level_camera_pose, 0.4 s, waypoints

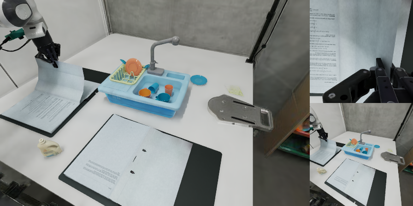R -494 411 717, 1 100 7, 32 -7 95, 11. Camera 559, 0 69 73, 100 0 0
R377603429501600507532493595011

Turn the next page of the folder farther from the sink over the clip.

R377597429501600506532494595028
